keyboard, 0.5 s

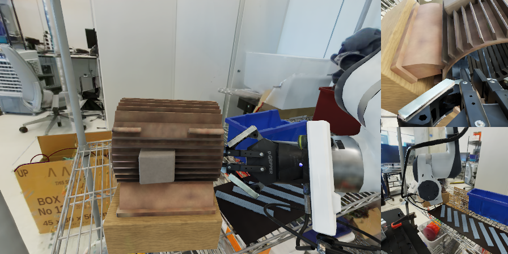R 62 210 311, -92 25 32, -6 -86 50, 15. Camera 365, 3 42 91, 100 -7 0

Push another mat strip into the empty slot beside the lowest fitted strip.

> d64 r1 w7 k3 e1 j1 z21
